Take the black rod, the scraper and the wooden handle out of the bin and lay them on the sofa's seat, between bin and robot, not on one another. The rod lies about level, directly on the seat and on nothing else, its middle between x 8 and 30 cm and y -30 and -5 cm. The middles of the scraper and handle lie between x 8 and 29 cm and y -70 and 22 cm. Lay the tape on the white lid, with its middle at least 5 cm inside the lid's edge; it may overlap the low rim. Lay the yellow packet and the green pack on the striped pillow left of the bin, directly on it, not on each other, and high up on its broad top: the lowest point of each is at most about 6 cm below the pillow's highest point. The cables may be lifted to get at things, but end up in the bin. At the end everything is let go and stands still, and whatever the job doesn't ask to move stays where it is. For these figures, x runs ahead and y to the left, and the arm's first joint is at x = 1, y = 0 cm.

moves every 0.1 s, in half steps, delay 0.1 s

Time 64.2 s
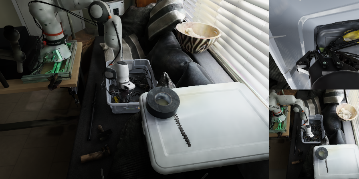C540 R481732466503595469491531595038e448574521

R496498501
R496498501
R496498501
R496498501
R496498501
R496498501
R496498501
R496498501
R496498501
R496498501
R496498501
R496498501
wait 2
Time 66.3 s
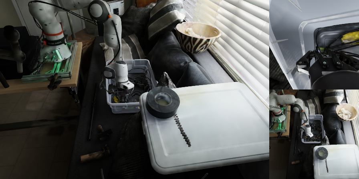C540 R479729467503595469491531595038e448571522

R503322559
R498302563
R489294561500496503490
R482296561502496506490
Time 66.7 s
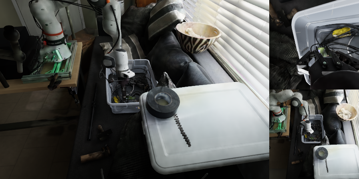C540 R481708474505595470490531595038e446551528

R480302565502494506490
R480322590502494506490
R483342615503492505490
R485384650503490505490
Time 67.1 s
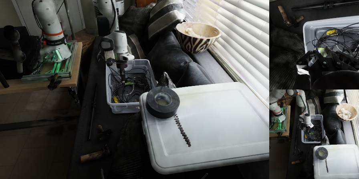C540 R480685481504595470487531594038e437529537

R490418671504492502490
R493452681503492500490
R498470678502494499490
R503480674502494499490
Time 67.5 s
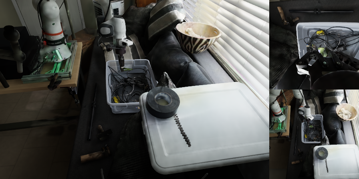C540 R477671505503596472480528594038e423516554

R509482672502494499490
R513480674503494498490
R518480678503494498490e432494560
R523480682505494497490e436498555
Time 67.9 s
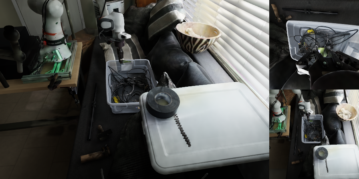C540 R473671534503596472473528592038e411515568

R525478685506494498490
R525478688504492499490
R525480692504490499490
R525482695503490498490
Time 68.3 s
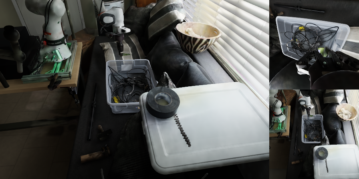C540 R471670560504597475470525592038e402515576

R525486695502490499490
R524492694502490499490
R526498694499490498490e481546550
R526500694499490498490
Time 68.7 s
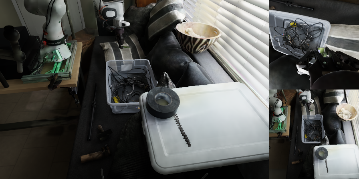C540 R470668587504597478464522591038e395517581

R526502697499490498490
R524500698499490498490
R522502702499488496490
R518502700499488496490
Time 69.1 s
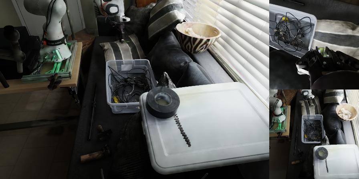C540 R470668613504598479460520589038e394522586

R516506697498488497490
R515516678498490497490
R515526661498490497490e517600545
R515544636498492497490e523604540
